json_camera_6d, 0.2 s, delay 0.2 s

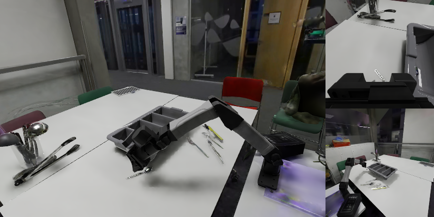R -122 279 821, -67 54 51, 32 -41 85, 22. Camera 646, -5 -91 -41
{"arm": {"position": [-0.122, 0.279, 0.821], "rotation": [-0.671, -0.734, -0.105, 0.318, -0.413, 0.854], "gripper": 0.022}}

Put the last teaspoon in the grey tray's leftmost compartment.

{"arm": {"position": [-0.127, 0.281, 0.823], "rotation": [-0.672, -0.734, -0.101, 0.316, -0.407, 0.857], "gripper": 0.032}}
